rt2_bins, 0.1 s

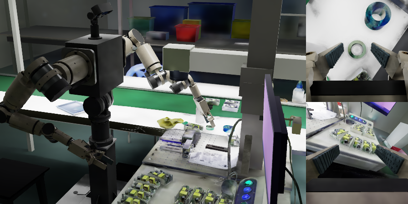R 286 -453 77, 93 -1 -38, 10 -95 29, 76. L 568 274 11, 36 28 -89, 62 -79 0, 61. Camera 898 -1615 833, -32 88 -34, 94 34 0

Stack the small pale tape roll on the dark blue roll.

0 128 128 128 128 128 128 0 128 128 127 128 128 128 46
